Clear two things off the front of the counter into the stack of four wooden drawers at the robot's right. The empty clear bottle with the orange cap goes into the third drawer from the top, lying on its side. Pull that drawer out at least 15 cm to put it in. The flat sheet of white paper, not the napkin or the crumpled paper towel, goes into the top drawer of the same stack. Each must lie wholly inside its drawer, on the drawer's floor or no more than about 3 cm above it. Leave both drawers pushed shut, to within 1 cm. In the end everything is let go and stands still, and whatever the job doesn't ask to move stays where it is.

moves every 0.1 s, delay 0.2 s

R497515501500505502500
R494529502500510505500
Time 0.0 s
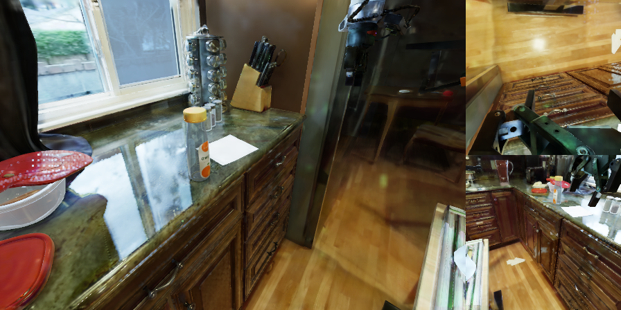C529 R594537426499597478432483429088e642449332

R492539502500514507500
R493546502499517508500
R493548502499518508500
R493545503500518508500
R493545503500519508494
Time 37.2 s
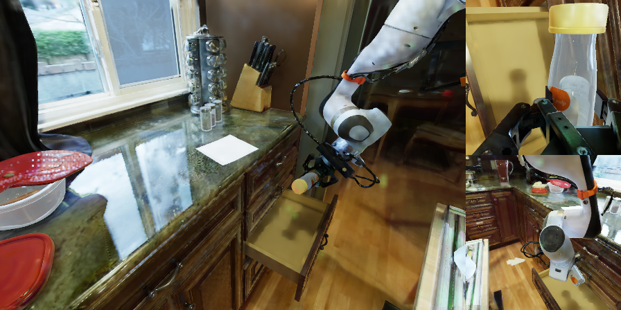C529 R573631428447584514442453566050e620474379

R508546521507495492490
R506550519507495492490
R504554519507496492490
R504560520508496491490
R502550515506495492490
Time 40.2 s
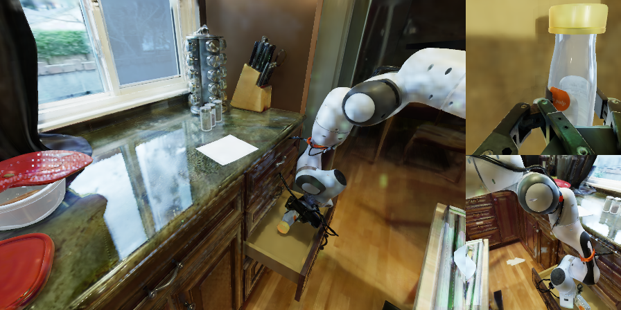C529 R569694446463588530430452553050e594534390

R504517497501496497521e493517493
R504516497501496497521
R503516497501496497521
R503514498500497497514
R502510499500498498505
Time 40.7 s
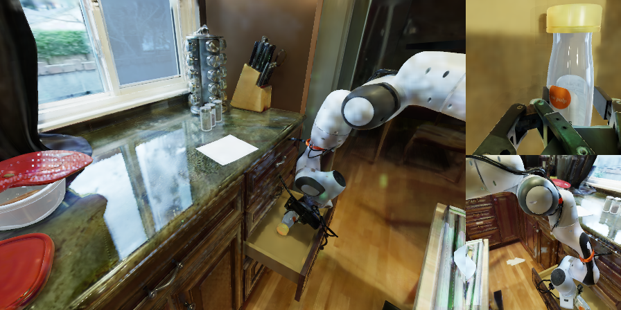C529 R569696446465588530429453552065e593537389

R501506500
R502503500
R502500500
R502499500
R502498500
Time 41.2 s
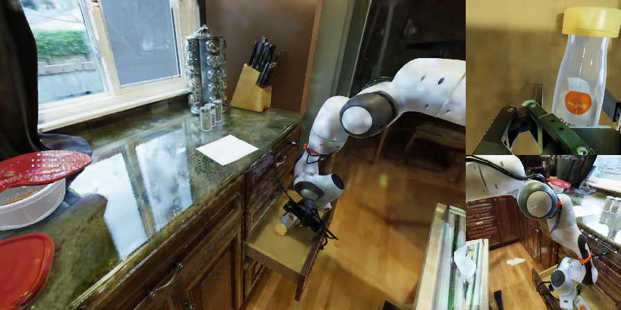C529 R569699446465589530427454550071e592540388

R501498500
R500498500
R500498500
R500498500
R500498500
R500498500
R500498500
R500498500
R500498500
R500498500
R500498500
R499498499
R499498499
R499499498
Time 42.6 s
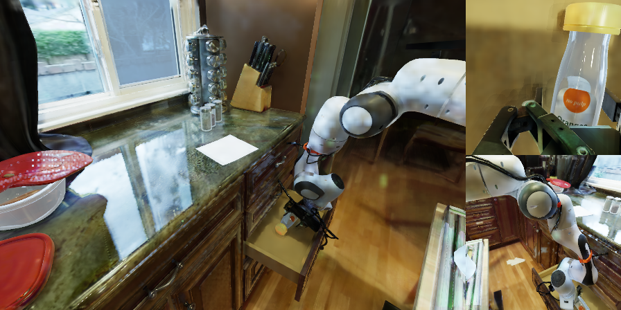C529 R570699446466589530427455551071e592540388

R499499498
R500499498
R500499498
hold
hold
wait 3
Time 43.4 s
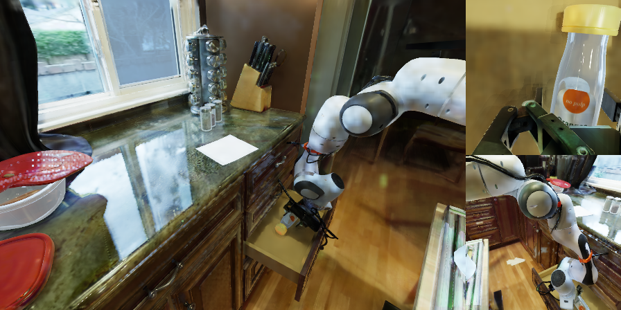C529 R570698446466589530427455551071e592539388

hold
hold
R506479496
R513457492
R520437488500499501486
R525424487500499502486
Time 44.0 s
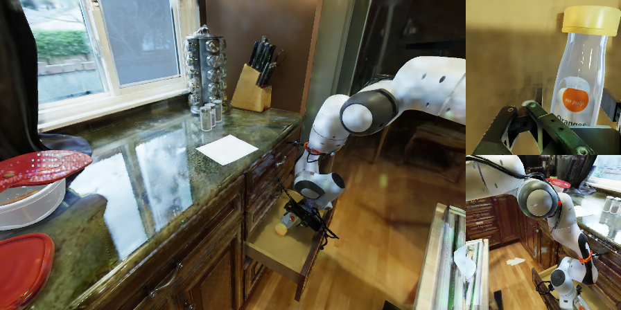C529 R571696444466590529426456551071e593534388

R532424484500499503467
R537428481500499504476e516419495
R542448477500499505468e516438495
R544467475500499504476
R539482477500499504485
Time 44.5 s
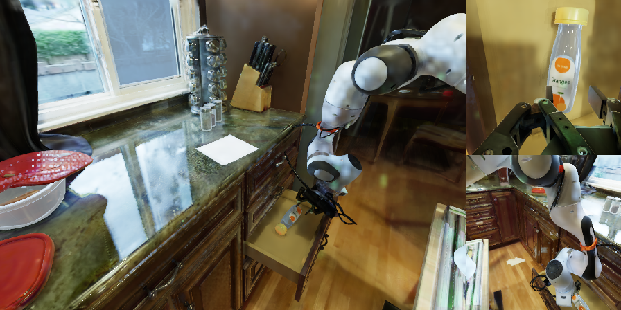C529 R583673440466590528426456551040e596513389

R538491479500499503484
R538494483501499503490
R536495487501499503492
R538495489501499503491
R540494490502499503491
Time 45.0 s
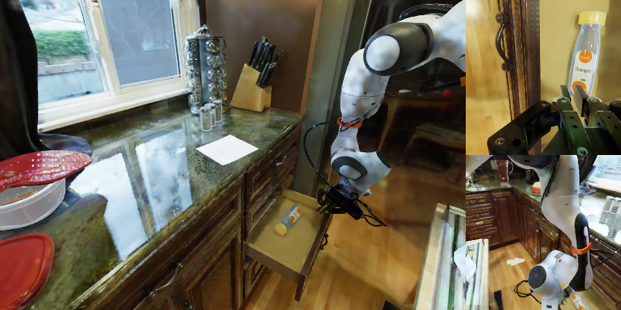C529 R597670430464590526427456551014e601504390

R538494492502499503492
R533502495502500503500
R528510497502500503500
R517524502502500502500
R510539506502499501490
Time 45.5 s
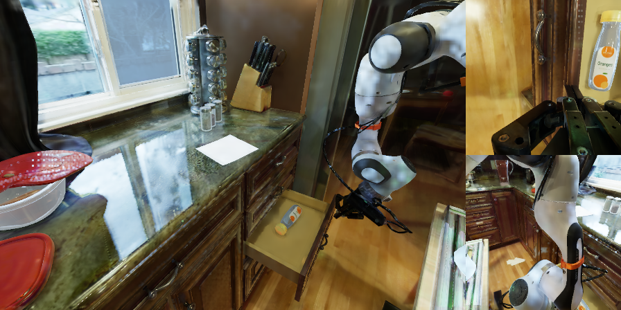C529 R611670423462589525427455551005e606503392

R505550508
R503558512
R496548519504500501500e488551506
R489535525505501502500e489539502
R485522527505501502500
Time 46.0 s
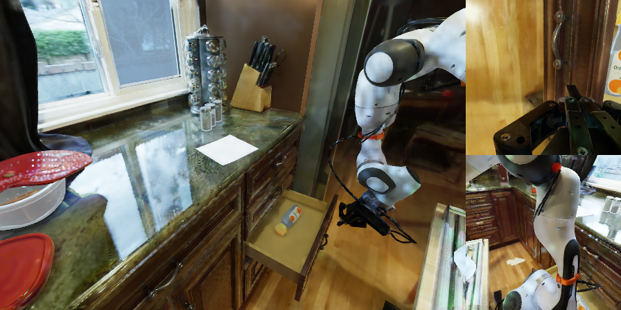C529 R614681420460588524428453551000e607512396

R483513528505501501500
R484509527505501501500
R485509525504501501500
R487509522504501501500
R488510521503502502500
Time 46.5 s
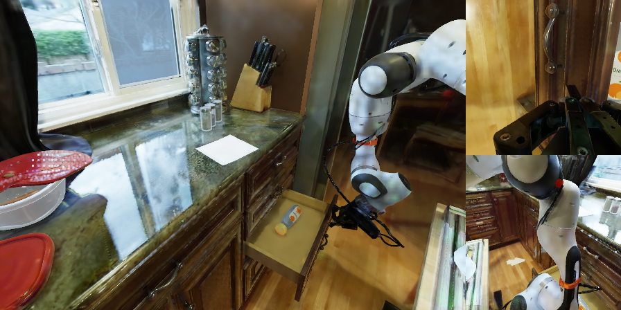C529 R607684426457586527429449549000e606517396

R484510524504502502500
R480510526504502503500
R474509530505502504500
R470509533505502505500
R463509538506502506500
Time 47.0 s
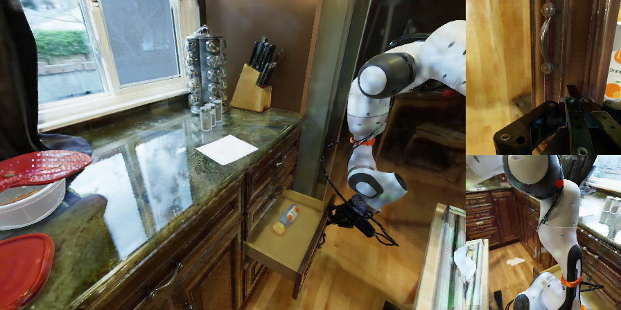C529 R604684428455585528430447548000e605518396

R457509542506502507500
R464509537506502506500
R461509539506502507500
R459508540506502507500
R464508536505502506500
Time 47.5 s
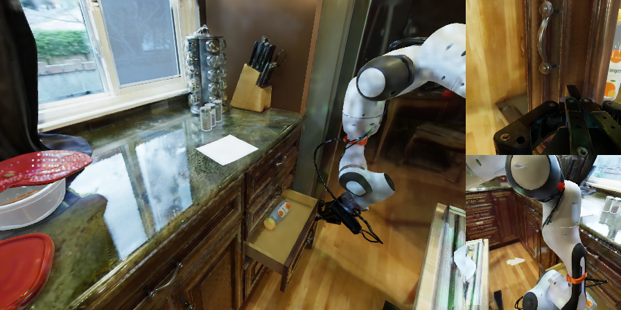C529 R593685436450581532433441545000e604520396

R460508539506502507500
R457508541506502508500
R462508537506503507500
R459508539506503507500
R457508540506502508500
